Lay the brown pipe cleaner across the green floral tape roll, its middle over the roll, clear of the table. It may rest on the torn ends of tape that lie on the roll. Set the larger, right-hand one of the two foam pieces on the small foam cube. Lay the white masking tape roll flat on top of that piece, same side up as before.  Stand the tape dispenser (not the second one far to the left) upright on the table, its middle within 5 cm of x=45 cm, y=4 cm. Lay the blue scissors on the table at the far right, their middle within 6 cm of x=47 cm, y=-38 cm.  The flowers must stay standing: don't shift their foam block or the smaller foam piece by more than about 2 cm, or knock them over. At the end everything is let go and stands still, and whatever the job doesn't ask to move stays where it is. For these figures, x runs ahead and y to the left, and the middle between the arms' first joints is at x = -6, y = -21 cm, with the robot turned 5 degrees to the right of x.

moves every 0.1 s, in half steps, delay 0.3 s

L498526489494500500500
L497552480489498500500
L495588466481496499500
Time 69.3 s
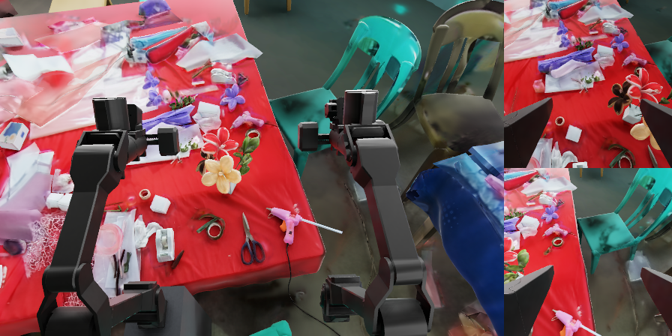C556 R546645374497563577600500504087 L434646370498565576600500503086

L494606457479496499500
L492618452475496497500
L492618452475496497500
L493616450475496497500
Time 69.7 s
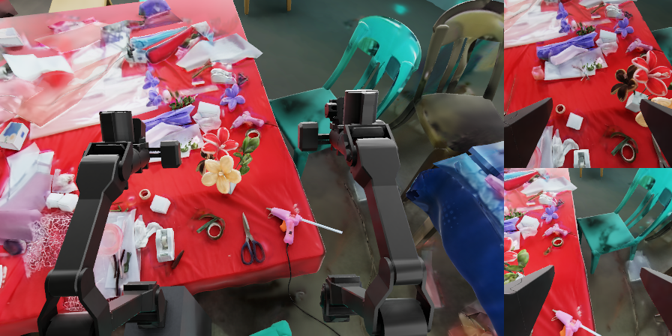C556 R546645374497563577600500504086 L433658365497571570600500504086

L493618450477496498500
L492618452475494497500
L494618453475494497500
L492618452477494498495
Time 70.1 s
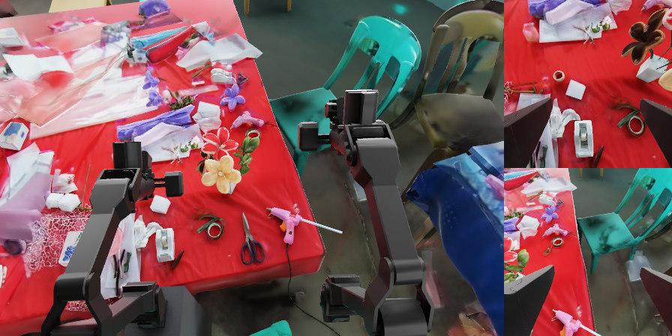C556 R546645374497563577600500504086 L431679356495581558600501507086

L493620450477494498495
L491618450475492497500
L492616452476492496500
L494596459480494497500
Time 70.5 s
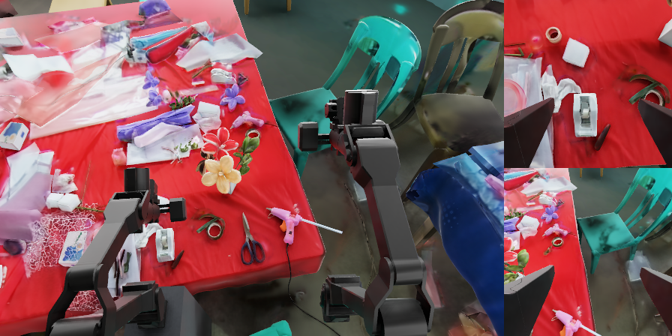C556 R546645374497563577600500504086 L430706344495591542599501511080

L495574468486494497500
L497538484492498499500
L499514496
L501498504
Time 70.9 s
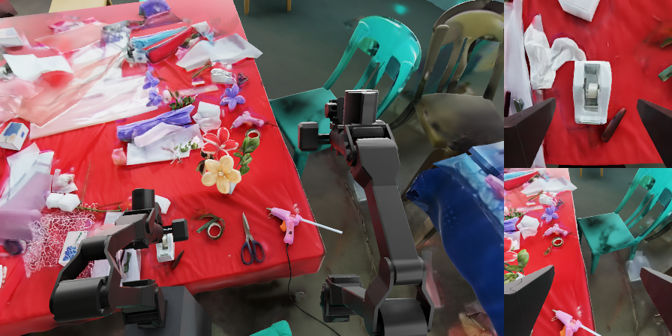C556 R546645374497563577600500504086 L428726335494596528599501516080

hold
hold
hold
hold
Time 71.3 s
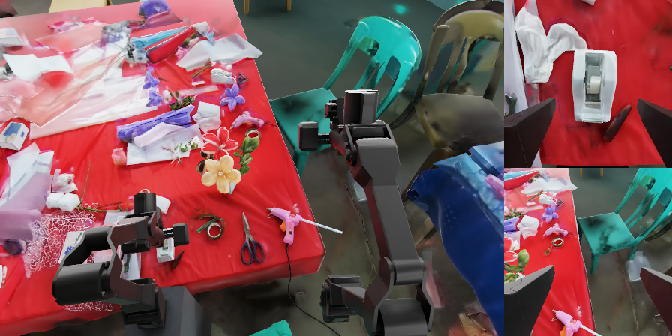C556 R546645374497563577600500504086 L428730334495597525599501517080

L497518508
L495536513
L495546515
L496548511
L497538508
L499530504
L499516502500498500460
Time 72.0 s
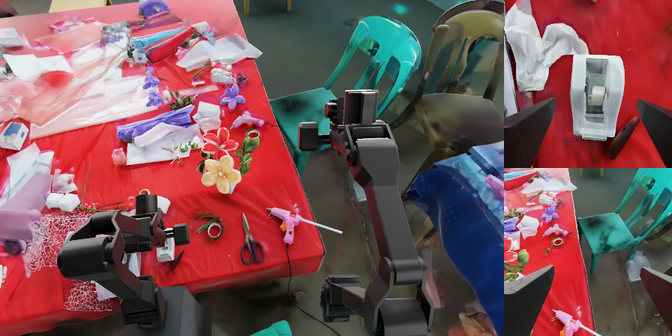C556 R546645374497563577600500504086 L427736336494597525599501517080

L500506500500498500460
L501500498498500499460
L501500498498500499460
L501500498500500500460
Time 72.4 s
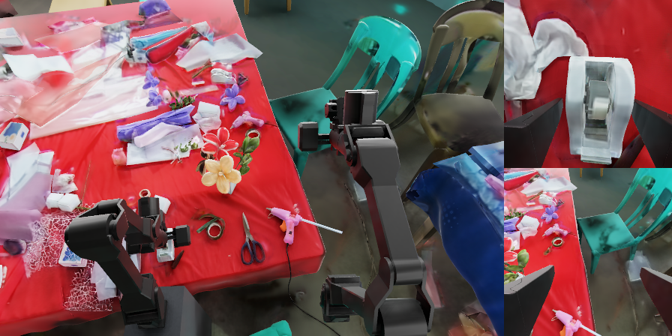C556 R546645374497563577600500504086 L426741337494596526599501517066

L501502498500500500460
hold
L500478500
L500454500
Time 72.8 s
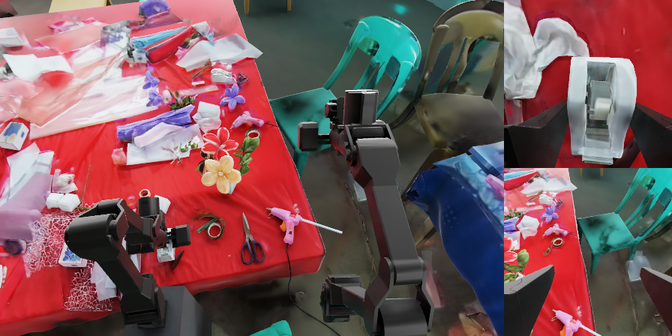C556 R546645374497563577600500504086 L426741337494597525598501517048

L500438500
L500432500
L499456504
L501484503
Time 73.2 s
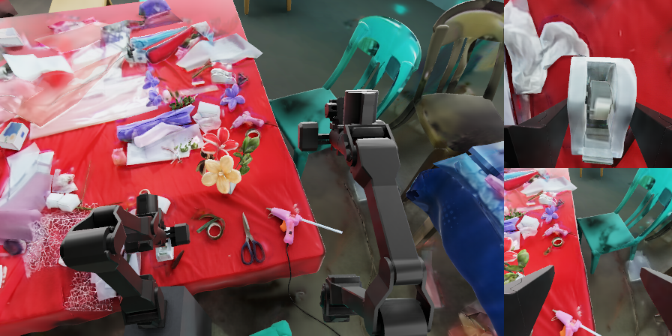C556 R546645374497563577600500504086 L426736336494597524598501517048

hold
hold
hold
hold
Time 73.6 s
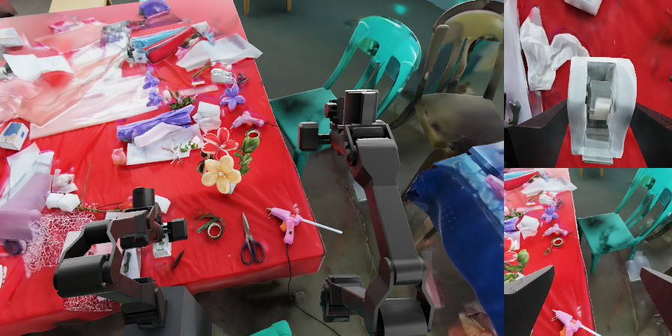C556 R546645374497563577600500504086 L427729337494597524599501517048

L497496526
L494492551
L490486586
L488484604
L485484616
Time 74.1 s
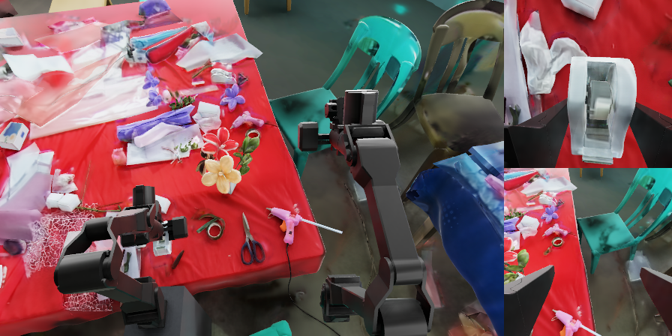C556 R546645374497563577600500504086 L426728338494597524599501517048

L485488618501500498490
L484490620
L484490620
L482494619501500498490
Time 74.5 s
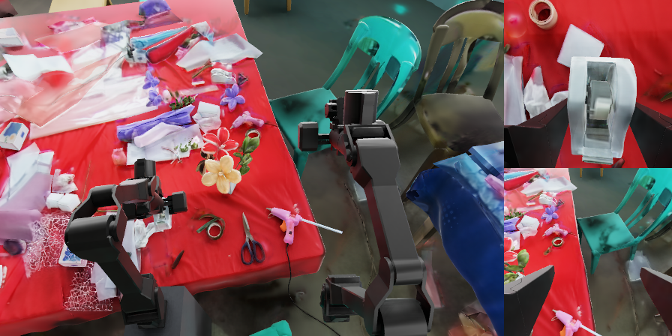C556 R546645374497563577600500504086 L424726361494597525598501517048

L483498617
L484508603503500499490
L482516585504500499490
L486536563
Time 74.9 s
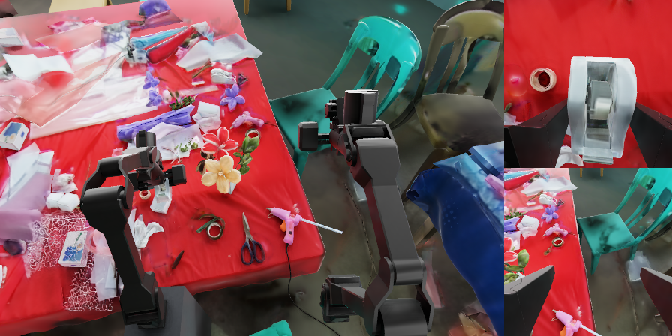C556 R546645374497563577600500504086 L421725385496597525598500518048

L488552551504500501490
L493556531
L498552516
L499536508
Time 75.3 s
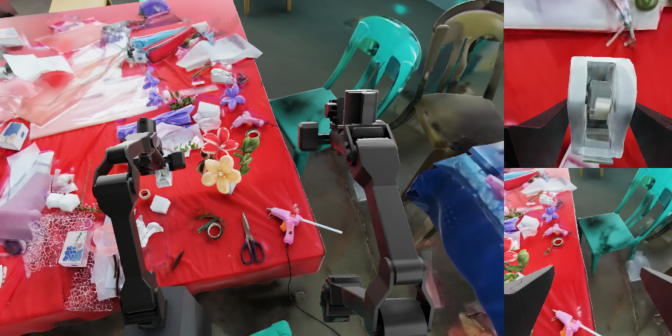C556 R546645374497563577600500504086 L418731400496596526598499518048

L499526504
L499510502
hold
L500502500498500499518
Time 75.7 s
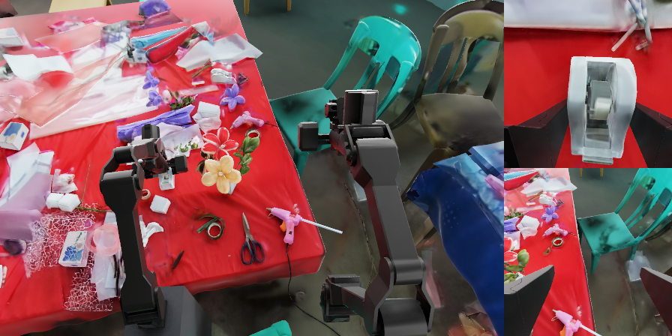C556 R546645374497563577600500504086 L417741403496596527598499518048

L500502500498500499518
L498502499500502500517
hold
hold
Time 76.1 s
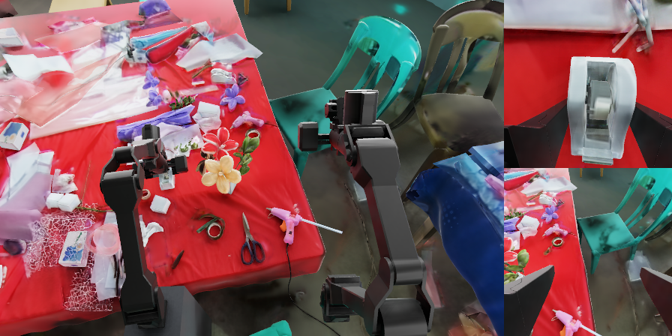C556 R546645374497563577600500504086 L417741404496596527598499518056

hold
hold
hold
hold
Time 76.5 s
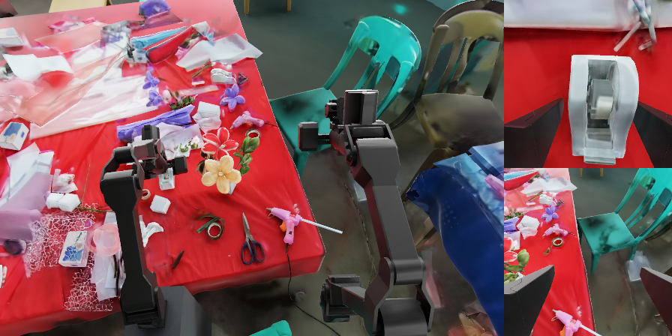C556 R546645374497563577600500504086 L417742403496596527598499517064

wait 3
L503476492
L503452486
L498444482500496500500
L491450484
L459460472499482502500
L433466463499470502500
L403478456499458504500
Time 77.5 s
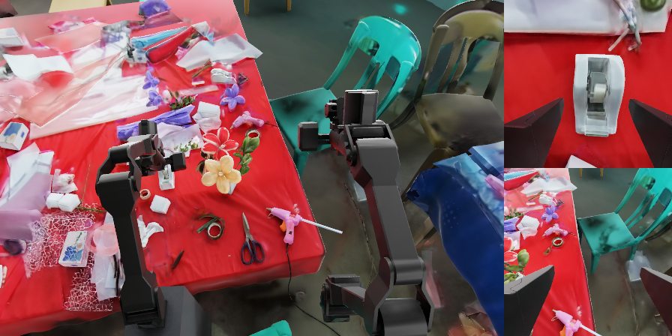C556 R546645374497563577600500504086 L417734402496596527598499517064

L385486454499450504500
L379496454500446506500
L377500453500446506500
L380500454502446507500
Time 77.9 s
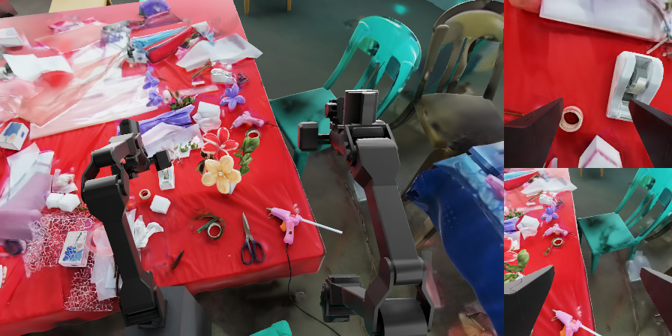C556 R546645374497563577600500504086 L402727394488596525592501539064

L380498456502446505500
L378500455502446505500
L378500455502448507500
L382502457502450507500
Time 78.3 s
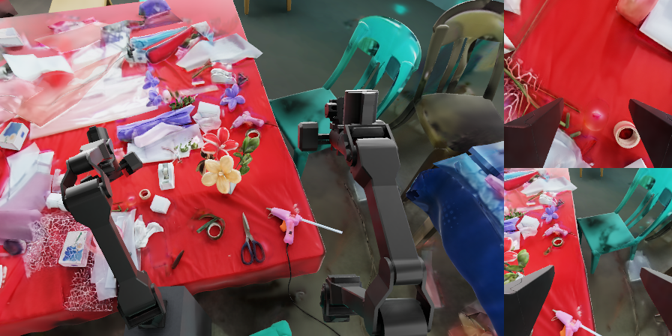C556 R546645374497563577600500504086 L381726386477595520574504567064

L384502458504450508500
L403502467504460506500
L425502473502470505500
L462502488501484503500
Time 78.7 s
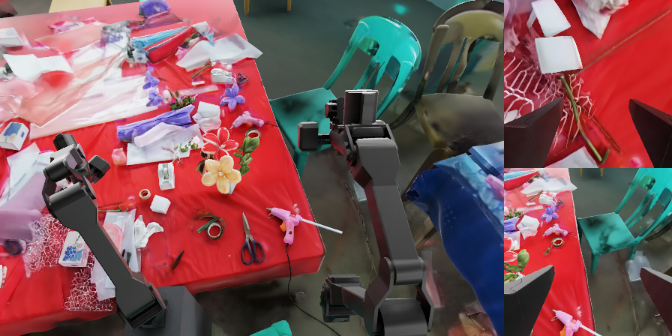C556 R546645374497563577600500504086 L354726377466593509541506591064

L489500496502494501500
hold
hold
hold
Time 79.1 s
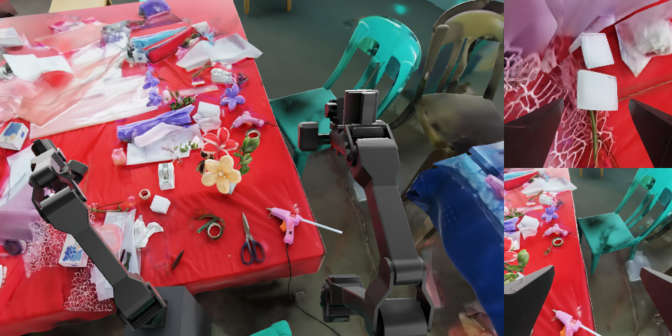C556 R546645374497563577600500504086 L341727372461592504524506597064

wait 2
L490516505500498500500
L479532505500496500500
L477542504
L480544503500496500500
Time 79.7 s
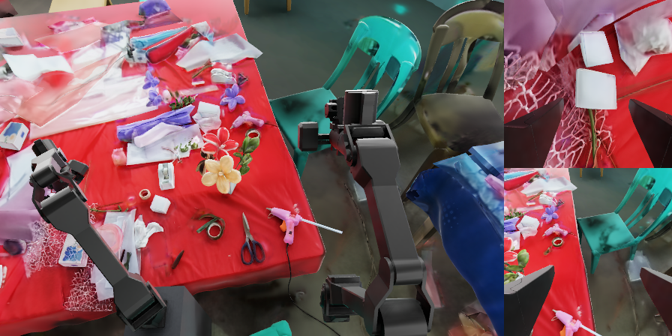C556 R546645374497563577600500504086 L341727373462592504524505597064

L487536502
L489528500
L494514500500500500473
L496506499500500500473
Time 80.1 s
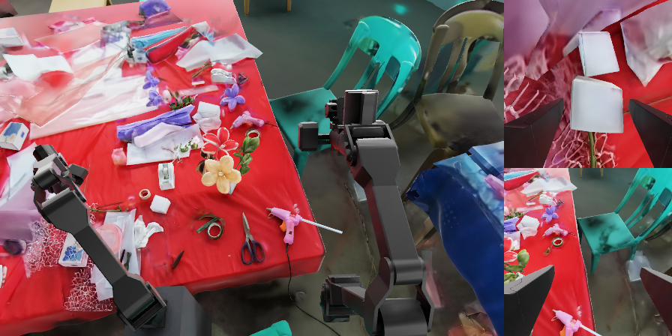C556 R546645374497563577600500504086 L337735373462592503521505598064

L498500499500500500485
L500500500500500500494
L500502500500500500494
L500500500500500500494
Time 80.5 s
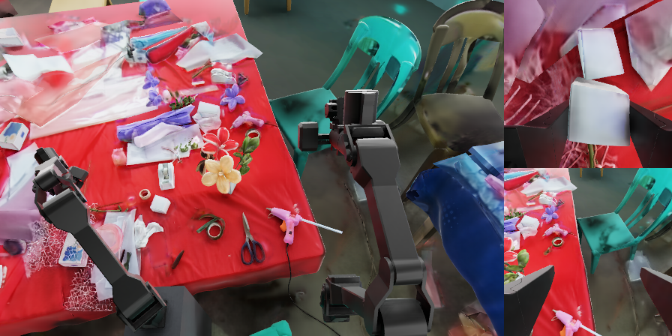C556 R546645374497563577600500504086 L337738373462592503521505598043

L507486498500500500504
L512476496
L520460497
L527452495
L528454493
L528458493
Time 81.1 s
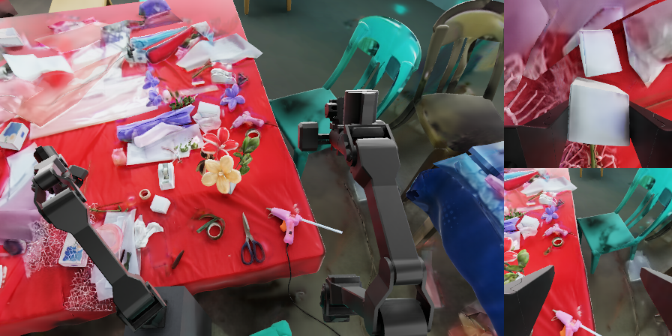C556 R546645374497563577600500504086 L338735373462592503521505598043

L517476495
L505492498
hold
hold
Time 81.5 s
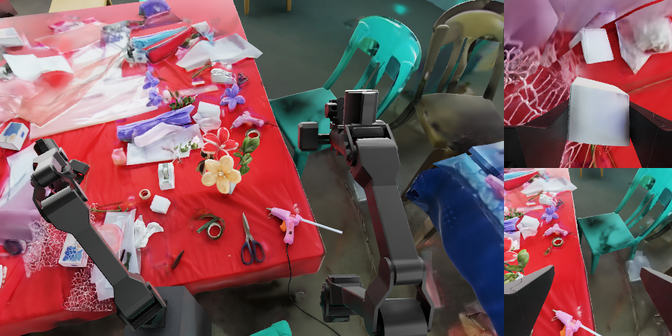C556 R546645374497563577600500504086 L343726372461592504521505598043

hold
hold
hold
L524500498500502500500
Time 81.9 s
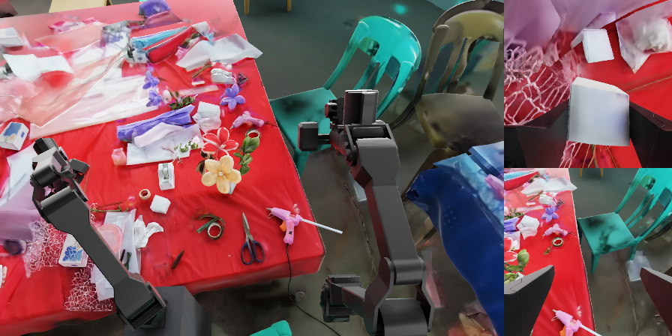C556 R546645374497563577600500504086 L343725372461592503521505598043

L548498498500506500500
L580496495499510497500
L600492494501512498500
L612492490501514498500
L614492491500516500500
L616492491498518499500
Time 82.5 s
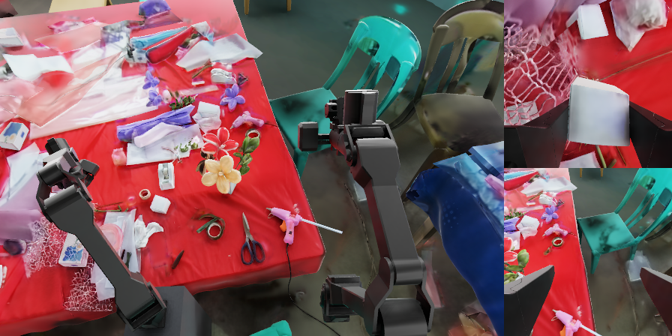C556 R546645374497563577600500504086 L352725371462592504525505597043

L616492491498520499500
L613492492499522497500
L613492492501524498500
L615494493500526500500
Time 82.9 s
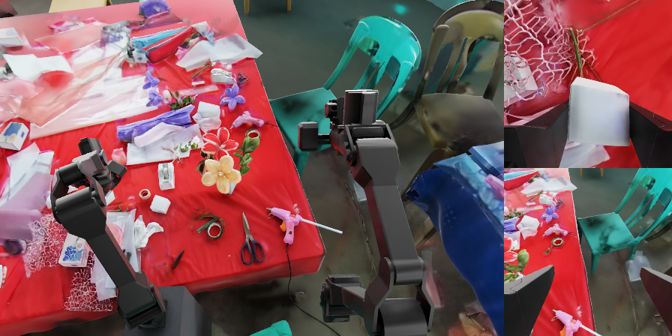C556 R546645374497563577600500504086 L377722369463593509537506593043

L615496493498528499500
L601502498498526499500
L586506504500526500500
L560514509500522500500
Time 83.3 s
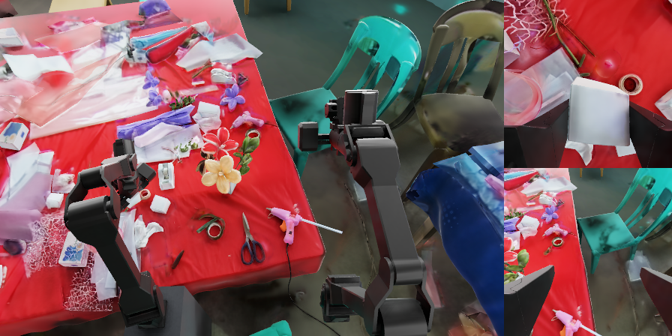C556 R546645374497563577600500504086 L400720368466593515553506585043

L545520516500520500500
L521514512500510500500
L509504505
hold
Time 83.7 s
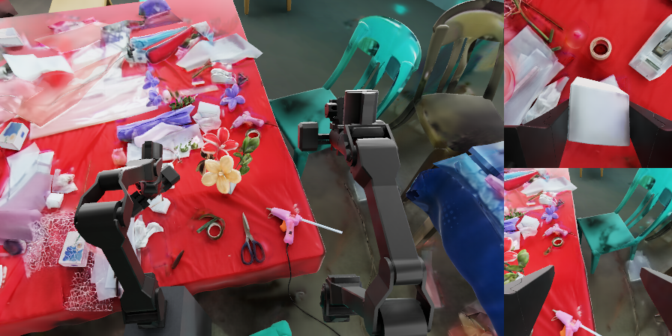C556 R546645374497563577600500504086 L416722369469593520566506575043

hold
L495510509501502498500
L490522516
L493526512
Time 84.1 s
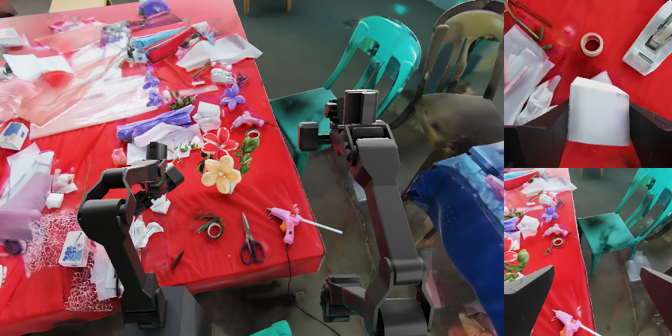C556 R546645374497563577600500504086 L418723369470593521568506573043

L496524505
L499514502
L501506498
L501502498503500499519
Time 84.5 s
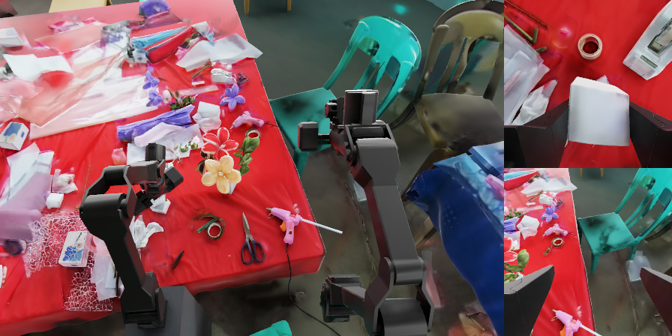C556 R546645374497563577600500504086 L416727371471593521569505572043

L501502498503500499519
L500500500500500500512
hold
hold
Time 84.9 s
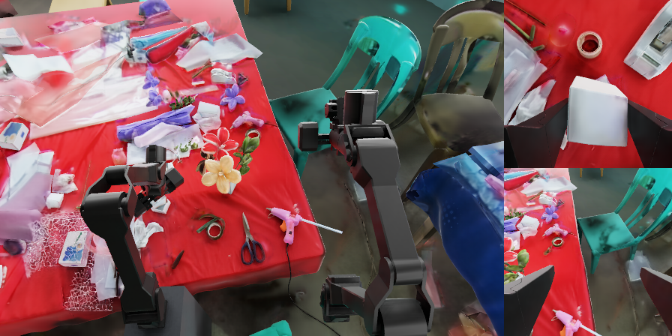C556 R546645374497563577600500504086 L416728371471593522569505572049

hold
hold
hold
hold
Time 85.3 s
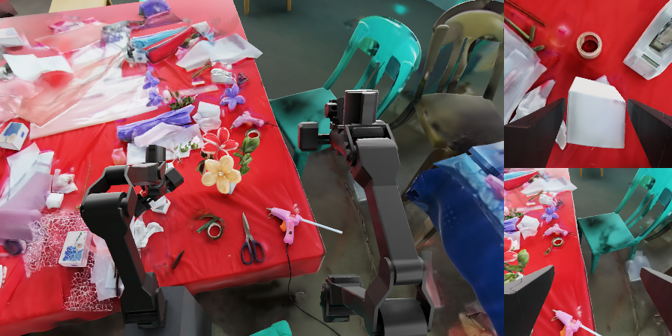C556 R546645374497563577600500504086 L416728371471593522569504572061

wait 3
L504476495
L509454493
L508440495
L506442494498500499500
L492458505496496494500
L476474515493494491500
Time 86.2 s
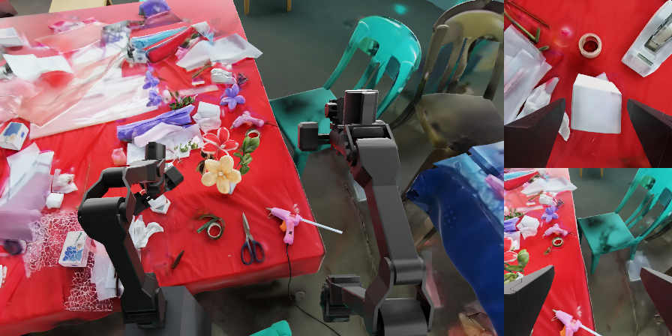C556 R546645374497563577600500504086 L417723370471593522569505572061

L459504525491492488500
L450528531491492488500
L448560537492496486500
L449574541495498485500
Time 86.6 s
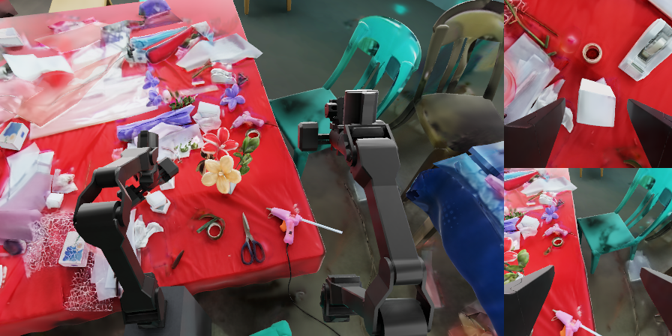C556 R546645374497563577600500504086 L415716372474595517567504574061

L458570534496498488500
L470556530499500491500
L484528515
L495508507
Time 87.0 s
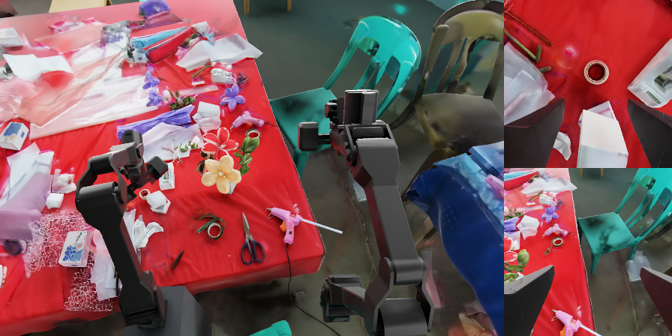C556 R546645374497563577600500504086 L405728379483598511565502576061

hold
hold
hold
hold
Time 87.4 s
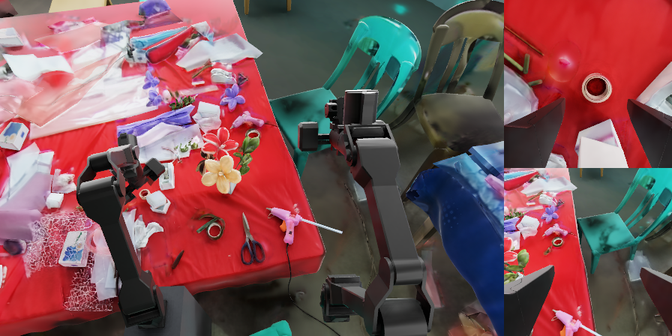C556 R546645374497563577600500504086 L402733381486598511565500576061

L495526507
L490552509
L491556507
L494544506
L499522504
L499508502
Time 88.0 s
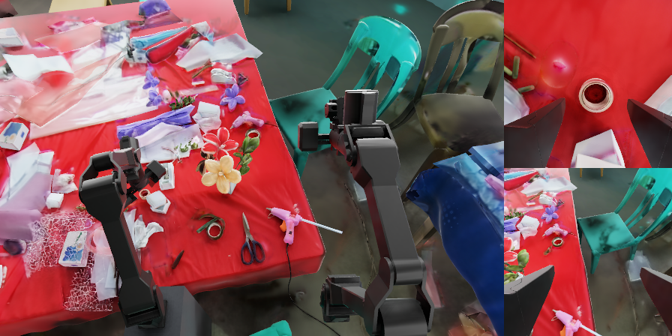C556 R546645374497563577600500504086 L401738382486598511564500576061

L501502498500500500465
L501502498500500500465
L501500498498500499479
L500500500499500497493
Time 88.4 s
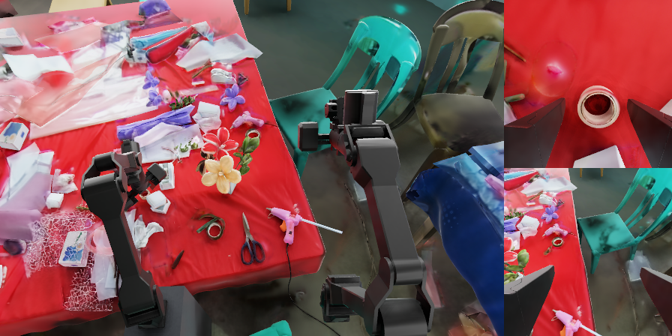C556 R546645374497563577600500504086 L400744383486598511564500577054

L500500500500500500494
L502500501500500500494
L501478498
L500454500
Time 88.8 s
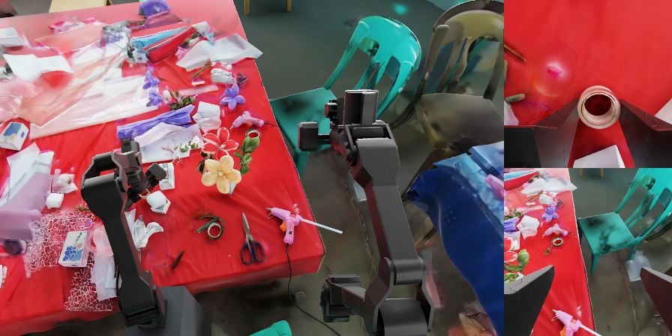C556 R546645374497563577600500504086 L400744383486598511564501577033

L498438499500500500504
L498432499500500500490
L500458500
L500486500500500500504
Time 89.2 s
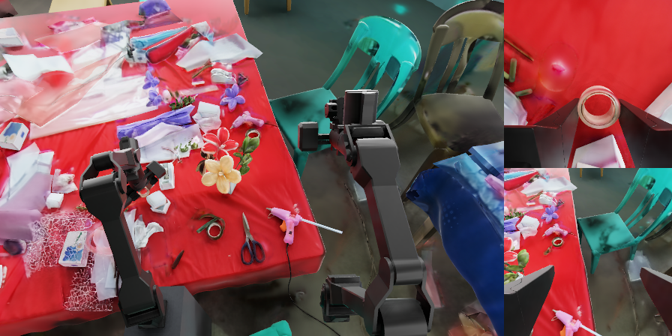C556 R546645374497563577600500504086 L401738383487599511564500577033

hold
hold
hold
L508476495
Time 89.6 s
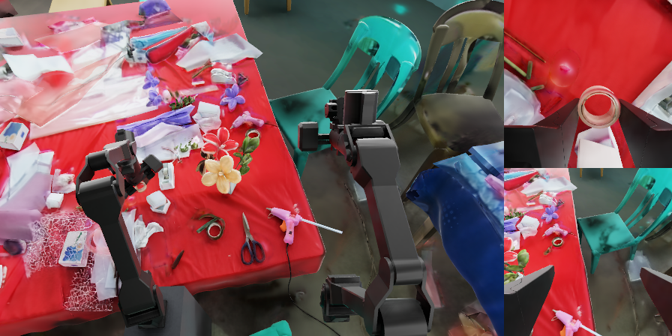C556 R546645374497563577600500504086 L401731383486598511564500577032

L519454488
L535432474
L545422465497500501500
L552438455497504501500
L555458448497508501500
